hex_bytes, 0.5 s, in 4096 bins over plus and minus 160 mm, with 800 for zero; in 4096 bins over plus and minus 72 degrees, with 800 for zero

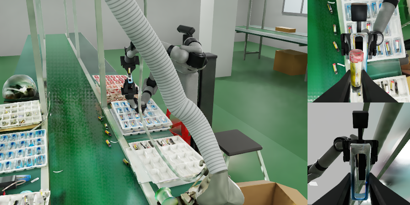R -141 488 1729, 6 -93 -35, -99 0 -17, 24. L -140 430 1695, -10 85 51, 98 1 18, 14. Camera 864, 0 34 94, 100 0 0

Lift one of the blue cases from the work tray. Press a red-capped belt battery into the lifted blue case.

805808807805804801FFF8067FD7FF800800800FFF
